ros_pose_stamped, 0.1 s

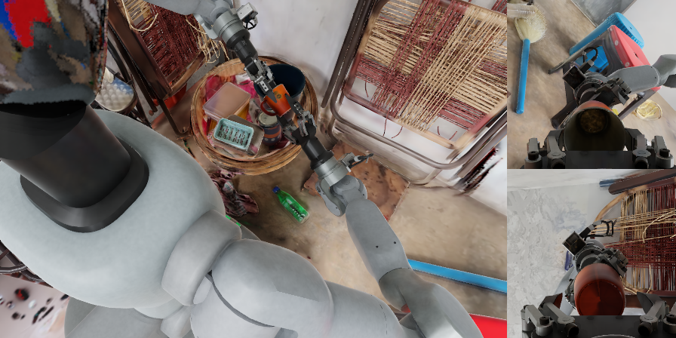R 445 17 539, 22 89 40, 9 39 -92, 86. L 448 32 544, -23 -87 -44, -72 -15 68, 63. Camera -28 -249 1122, 40 30 -86, 60 -80 0
right_pose: {position: {x: 0.4446, y: 0.0170, z: 0.5386}, orientation: {x: -0.545, y: 0.068, z: -0.098, w: 0.830}}
right_gripper: {position: 0.0861}
left_pose: {position: {x: 0.4480, y: 0.0322, z: 0.5441}, orientation: {x: 0.748, y: -0.400, z: 0.119, w: 0.516}}
left_gripper: {position: 0.0631}

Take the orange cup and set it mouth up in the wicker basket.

right_pose: {position: {x: 0.4435, y: 0.0128, z: 0.5371}, orientation: {x: -0.545, y: 0.068, z: -0.099, w: 0.830}}
right_gripper: {position: 0.0870}
left_pose: {position: {x: 0.4506, y: 0.0439, z: 0.5463}, orientation: {x: 0.756, y: -0.402, z: 0.113, w: 0.504}}
left_gripper: {position: 0.0218}
